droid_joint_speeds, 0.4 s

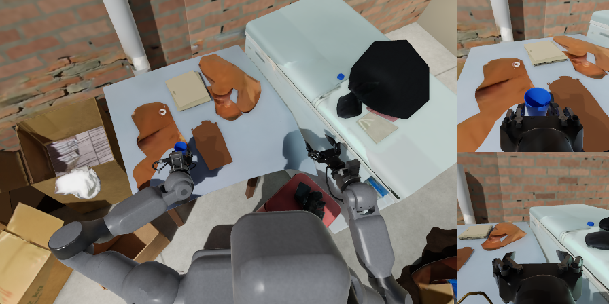R joints -78 45 50 119 46 -34 -8, 540 -328 201, 92 25 -29, 26 -96 1, 88. L joints 10 -32 40 -119 -101 12 -68, 562 224 99, 78 9 -62, 12 -99 1, 50. Camera 8 52 1175, 45 -3 -89, -4 -100 1

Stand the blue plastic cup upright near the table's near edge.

[0.00, 0.00, 0.00, 0.00, 0.00, 0.00, 0.00, 0.00, 0.08, -0.01, 0.07, -0.26, 0.08, -0.08, -0.16, 0.51]
